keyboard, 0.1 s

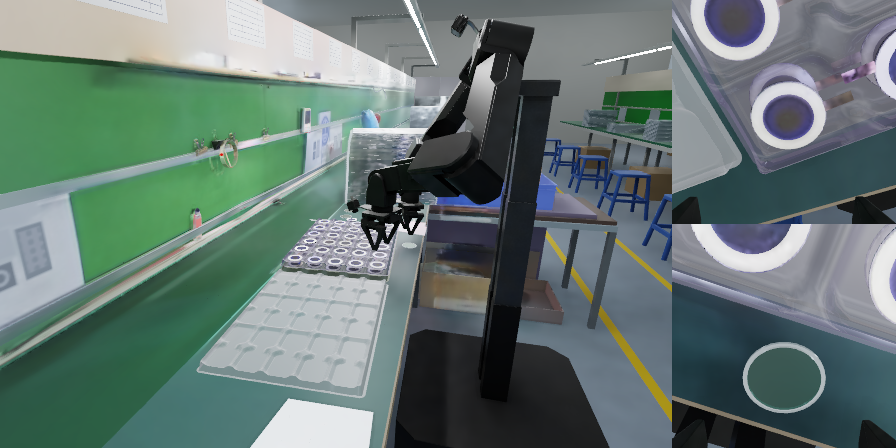R 236 410 1228, 0 100 -2, -11 2 99, 61. L 120 371 989, 0 100 -1, 60 1 80, 60. Camera 472, 0 31 95, 100 0 0

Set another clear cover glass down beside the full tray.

R> a8 r1 w14 e1 L> d7 f3 w11
